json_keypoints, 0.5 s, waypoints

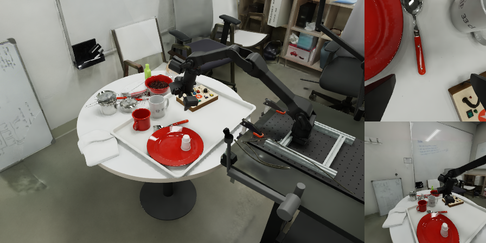R 536 81 131, 21 5 -98, 83 -53 15, 86. Camera -165 932 915, 49 -60 -63, -77 -64 1
{"arm": {"points": [510.0, 74.5, 248.5, 491.5, 109.2, 123.4, 579.6, 52.6, 139.5]}}

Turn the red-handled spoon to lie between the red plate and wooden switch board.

{"arm": {"points": [514.7, 80.4, 201.3, 484.9, 109.8, 77.0, 579.4, 63.2, 88.5]}}
